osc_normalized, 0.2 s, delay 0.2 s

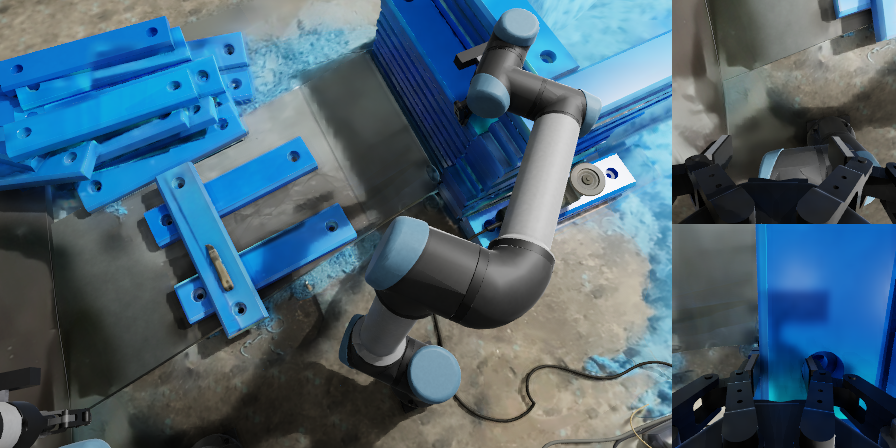R 497 -610 264, 0 1 -100, 4 -100 -1, 38. L 190 393 360, -3 0 -100, -20 -98 1, 85. Camera 66 -71 1209, 30 -13 -94, -39 -92 0

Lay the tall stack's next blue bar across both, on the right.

[0.012, 0.139, 0.000, -0.001, -0.003, -0.079, 0.98, 0.000, 0.000, 0.000, 0.000, 0.000, 0.000, -1.00]
